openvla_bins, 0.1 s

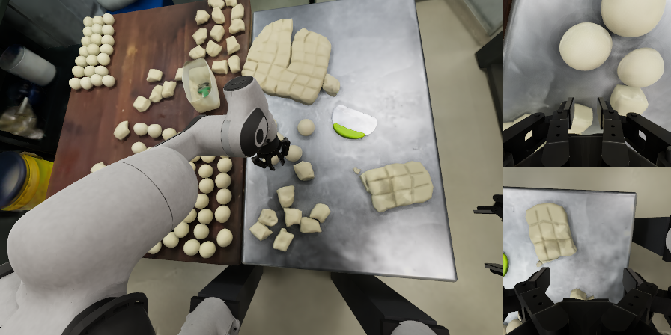R 418 125 358, 17 19 97, -1 98 -20, 85. L 85 -13 695, 35 52 78, 86 -52 -4, 28. Camera 763, -17 -21 -96

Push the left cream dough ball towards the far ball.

128 128 128 128 128 128 255 128 128 128 128 128 128 84
